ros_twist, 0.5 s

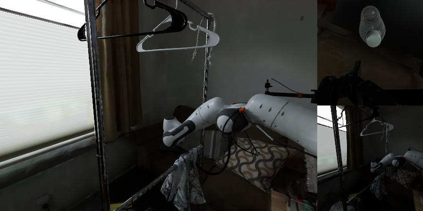R 764 -277 263, 12 -21 -97, 90 43 2, 84. Camera 210 611 861, 58 -79 -19, -81 -59 0

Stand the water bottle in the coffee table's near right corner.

twist: {linear: {x: -0.001, y: 0.002, z: 0.000}, angular: {x: 0.00, y: 0.00, z: -0.01}}
gripper: {position: 0.084}
